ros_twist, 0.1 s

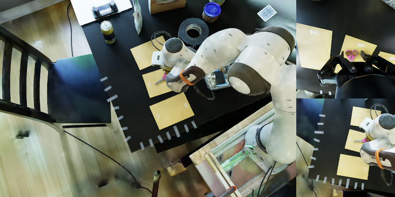R 507 156 15, 0 0 -100, -100 -10 0, 68. Camera 152 485 1383, 22 -12 -97, -54 -84 -1

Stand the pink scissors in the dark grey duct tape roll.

twist: {linear: {x: 0.005, y: -0.001, z: 0.001}, angular: {x: 0.00, y: 0.00, z: 0.00}}
gripper: {position: 0.068}
